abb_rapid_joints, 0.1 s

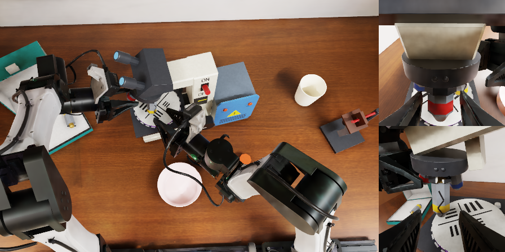R joints 45 115 35 80 0 17, 336 87 163, 71 71 3, 68 -67 -30, 44. L joints 12 107 77 -51 68 80, 383 166 191, 23 -91 -35, -97 -25 0, 43. Camera 24 44 888, 37 -3 -93, -4 -100 1
T_ROB_R: MoveAbsJ [44.8,114.7,35.1,80.3,-0.2,17.5], vmax, fine, tool0;
T_ROB_R: g_MoveTo 43.8;
T_ROB_L: MoveAbsJ [11.8,106.5,76.8,-50.9,68.2,80.0], vmax, fine, tool0;
T_ROB_L: g_MoveTo 43.1;

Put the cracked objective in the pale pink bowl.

T_ROB_R: g_MoveTo 44.2;
T_ROB_L: MoveAbsJ [11.8,106.5,76.8,-50.9,68.1,80.0], vmax, fine, tool0;
T_ROB_L: g_MoveTo 42.1;
